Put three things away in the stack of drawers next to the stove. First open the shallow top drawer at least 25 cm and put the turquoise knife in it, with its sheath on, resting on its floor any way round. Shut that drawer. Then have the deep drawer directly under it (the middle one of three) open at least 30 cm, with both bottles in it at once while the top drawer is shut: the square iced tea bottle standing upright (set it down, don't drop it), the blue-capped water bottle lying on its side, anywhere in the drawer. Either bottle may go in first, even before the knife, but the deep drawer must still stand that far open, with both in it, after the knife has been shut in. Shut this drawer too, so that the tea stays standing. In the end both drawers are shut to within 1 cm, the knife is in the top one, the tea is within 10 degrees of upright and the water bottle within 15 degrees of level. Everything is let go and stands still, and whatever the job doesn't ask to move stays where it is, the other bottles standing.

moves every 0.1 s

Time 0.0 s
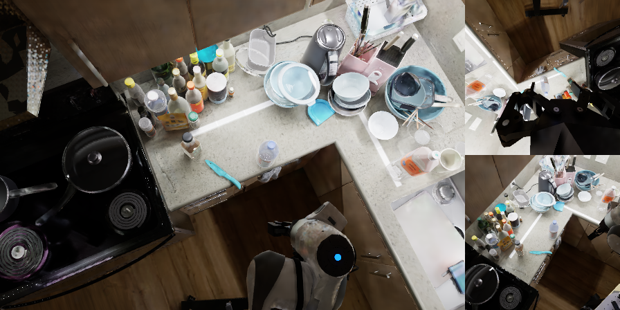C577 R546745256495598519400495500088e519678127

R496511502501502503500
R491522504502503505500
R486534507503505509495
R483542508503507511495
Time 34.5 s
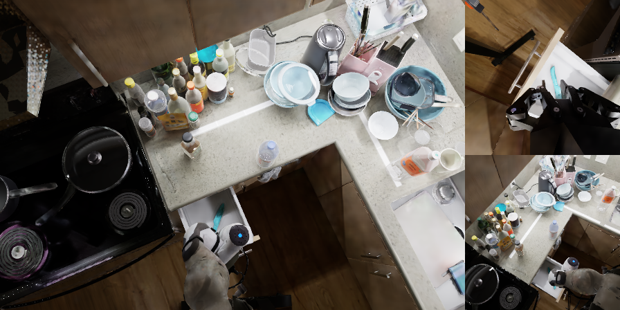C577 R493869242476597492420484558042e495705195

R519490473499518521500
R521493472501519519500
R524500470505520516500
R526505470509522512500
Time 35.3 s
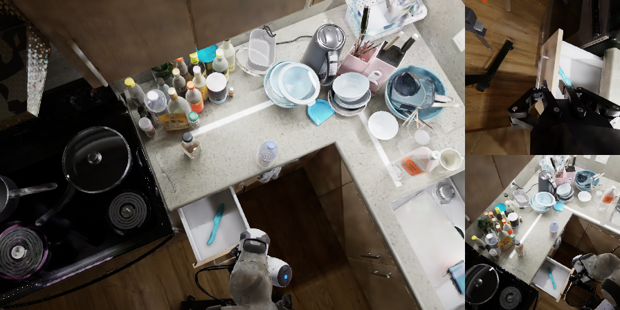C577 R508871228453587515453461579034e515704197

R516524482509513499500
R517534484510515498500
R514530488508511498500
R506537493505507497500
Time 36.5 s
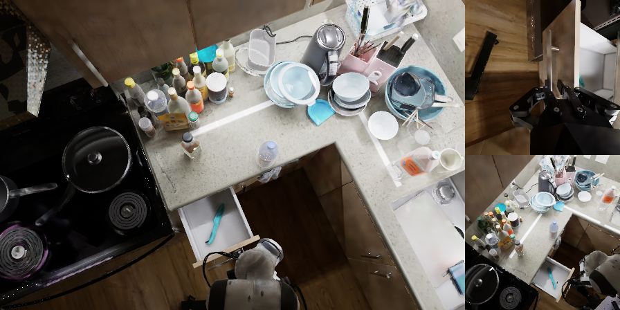C577 R507888228456584532467452581027e517720209

R502507495500500497500
R501506495499500497500
R501505495
R501504497
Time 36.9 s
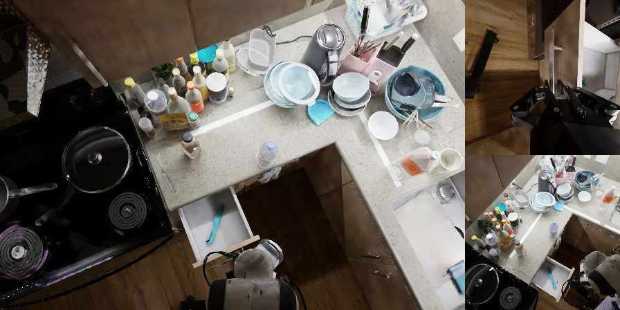C577 R508890227458585532466452581027e517721209

R501502499
R501501500499500499473
R501500501500500500473
R501499500500500500476
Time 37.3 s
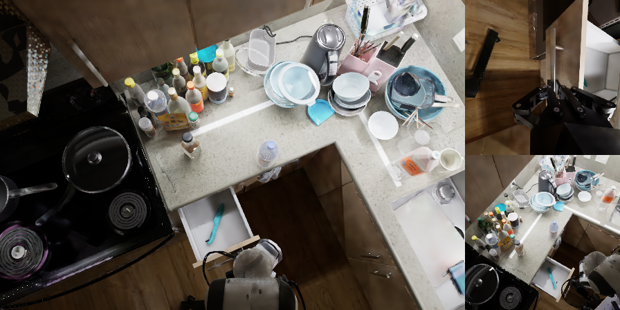C577 R508890227459585532465453581013e516721209

R501499500500500500486
R501499500500500500488
R501499500500500500488
R501499500500500500488
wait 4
R496499510503500501490
R492499521506500503490
R486499535509500504490
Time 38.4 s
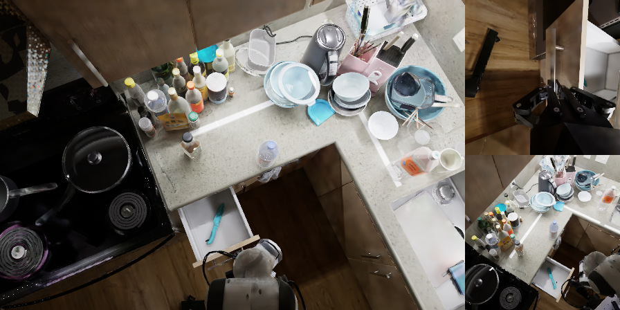C577 R507890228459585532465452581013e516722209

R480499548513500506490
R477499555515500507490
R476499560516500508490
R475498561516500508490
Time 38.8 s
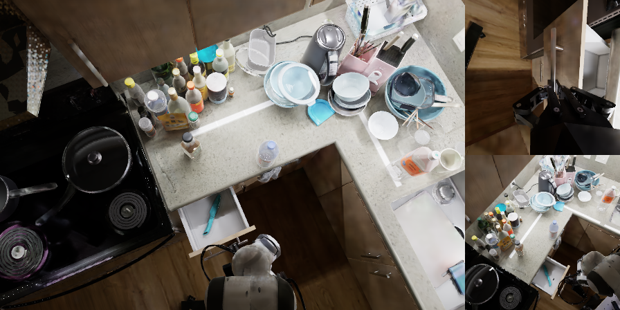C577 R502890239455580541467443575013e516724210

R476498560516500508490
R476498559517500508490
R476498559517500508490
R477498558518500508490
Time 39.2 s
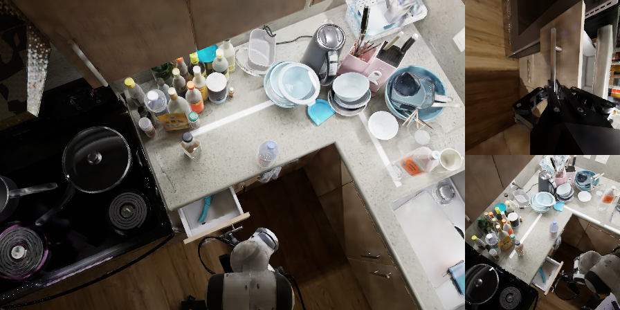C577 R496890254451571550470432567013e516728212

R477498558518500509490
R477498559519500509490
R477498558519500509490
R477498558519500509490
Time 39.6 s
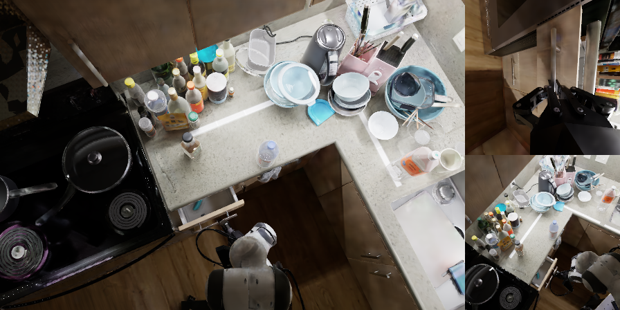C577 R490890268447559560475421556013e515734215

R478498557519500509490
R479498554519500509490
R481498550518501509490
R484498544516501508490
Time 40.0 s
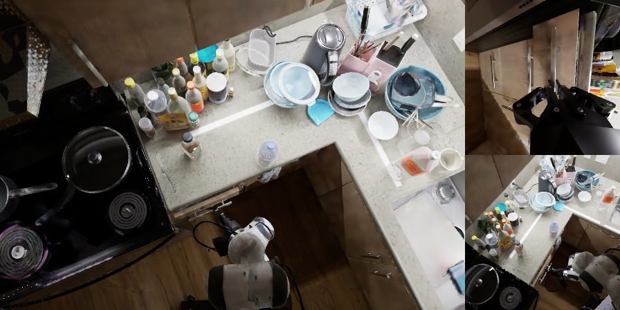C577 R484890281443546568480412543013e515742217

R487498536513501507490
R490499530511500506490
R492499524509500505490
R494499520508500505490
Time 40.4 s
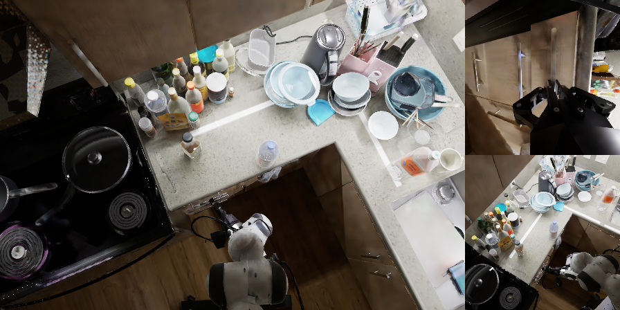C577 R481890289442538571483408536013e515747218

R496499515506500504490
R497499514506501504490
R497499513506501504490
R497499513506501504490
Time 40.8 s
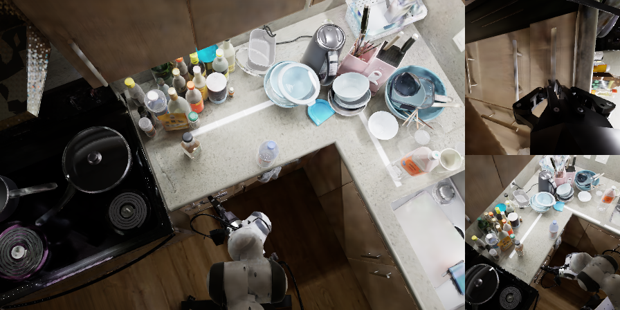C577 R480890291441536572484407533013e515749218

R497499514506500504490
R497499512505500504490
R499499509504500503490
R500499507504500503490
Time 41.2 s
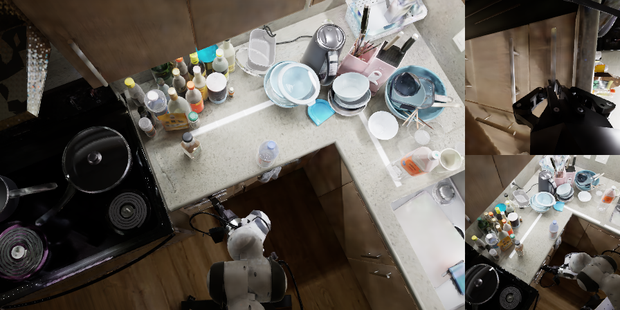C577 R479889294441533573485406531013e515751218

R501499505503500503490
R501499504503500503490
R501499503503500502490
R501499503503500502490
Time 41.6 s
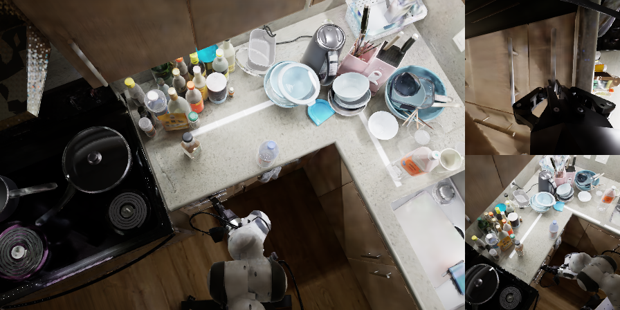C577 R479889294440532574487405530013e516752218

R502499503
R502499502
R501500502
R501500502
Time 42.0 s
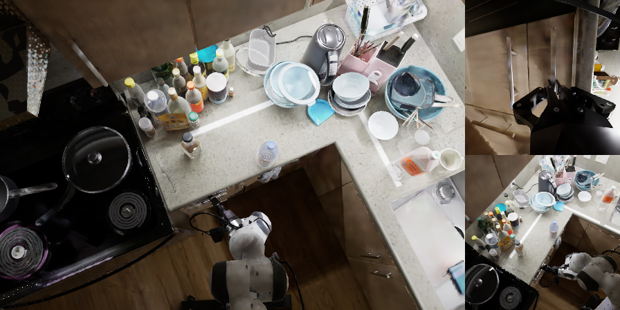C577 R479889294440529575488405528013e516753218

R502500502
R502500502
R501500502
R501499500499500500518
R501498498499500500518
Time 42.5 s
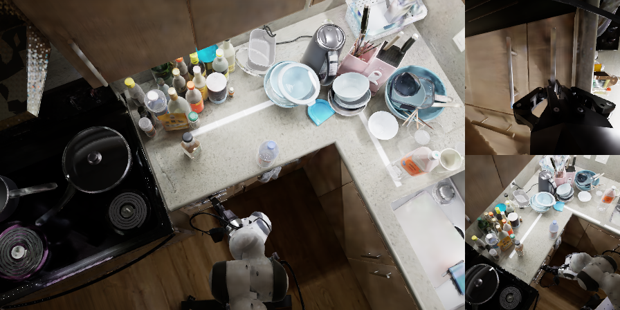C577 R479889295440529575488405528017e517753218

R508494490499500500518
R514491479499499500508
R521487467
R527484457
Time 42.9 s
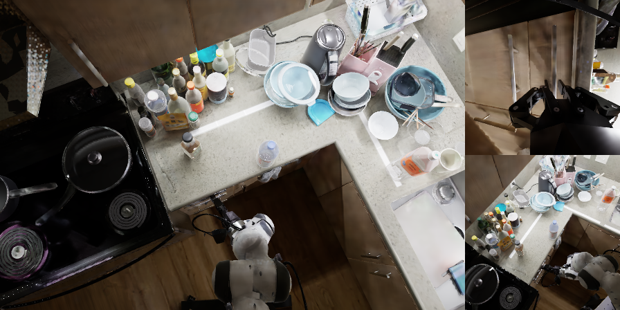C577 R482890292441528576489404527030e519754218

R529480452498498499500
R523494461494498497500
R515509470490498496500
R507521479488497495500
